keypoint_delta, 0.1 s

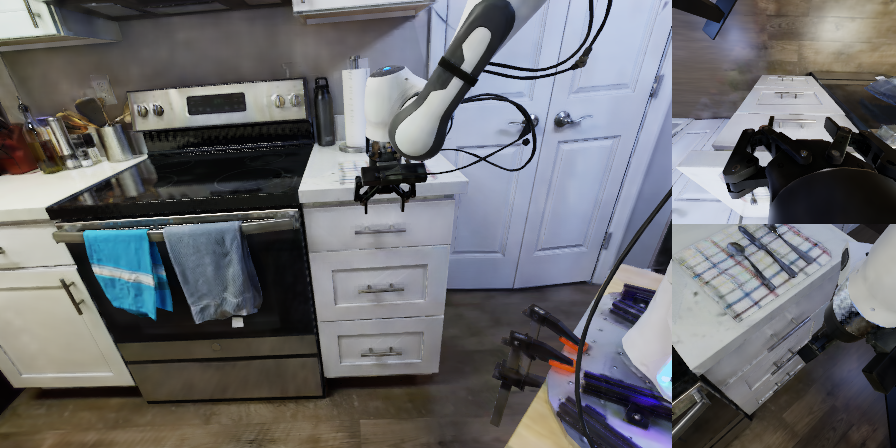R 101 350 769, 1 97 24, -100 0 2, 88. Camera 318, -3 44 90, 100 7 0

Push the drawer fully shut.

R500501503496500500505499501
